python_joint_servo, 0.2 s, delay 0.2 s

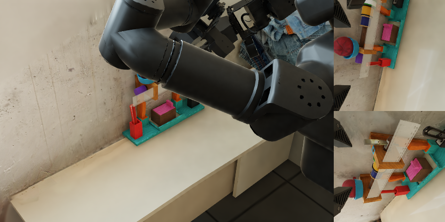R joints -86 -55 86 -118 86 -31 19, 510 12 255, 55 67 -49, -77 63 0, 74. L joints -130 41 -117 -125 -8 7 -79, 445 132 279, 48 13 -87, -26 97 1, 100. Camera -318 775 904, 60 -51 -61, -65 -76 0
right.servo_j([-1.499, -0.956, 1.503, -2.056, 1.496, -0.547, 0.339])
right.gripper.move(0.074)
left.servo_j([-2.264, 0.724, -2.048, -2.183, -0.135, 0.130, -1.377])
left.gripper.move(0.100)

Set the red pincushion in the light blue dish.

left.servo_j([-2.275, 0.739, -2.043, -2.232, -0.129, 0.164, -1.390])
left.gripper.move(0.108)
